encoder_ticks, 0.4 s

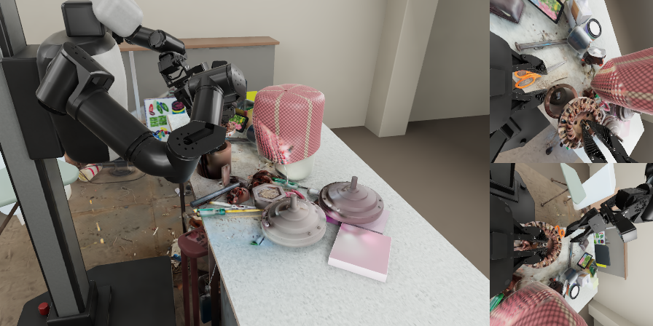R joints -58 -34 52 -122 -47 64 34, 383 91 220, 1 76 -65, 100 -2 -1, 12. L joints -90 90 -92 -139 113 50 32, 354 235 158, 43 -27 -86, -51 -86 1, 38. Camera 197 -1088 720, 21 85 -49, 97 -23 2
1391,1664,2643,660,1511,2777,2432,12,1023,3074,996,468,3329,2622,2409,38

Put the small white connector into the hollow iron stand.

1400,1732,2681,697,1537,2772,2395,0,1105,3301,935,420,2907,2446,2017,38
